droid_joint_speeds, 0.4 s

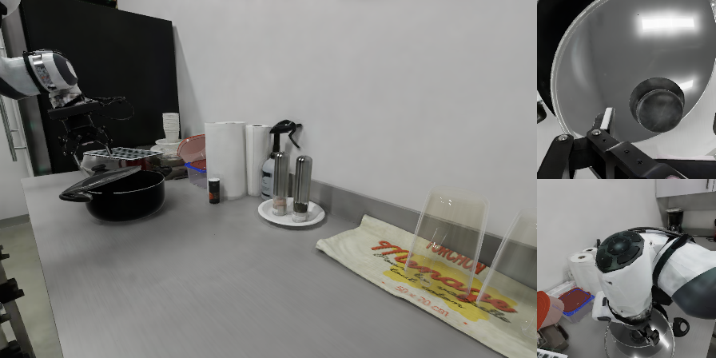R joints 27 30 20 -109 -37 126 -9, 461 394 163, 18 -27 -94, -97 14 -22, 88. Camera 268 -613 400, 67 67 -31, 72 -70 4

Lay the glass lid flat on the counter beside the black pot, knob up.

[-0.01, 0.03, -0.01, 0.01, 0.00, 0.02, 0.00, 0.00]
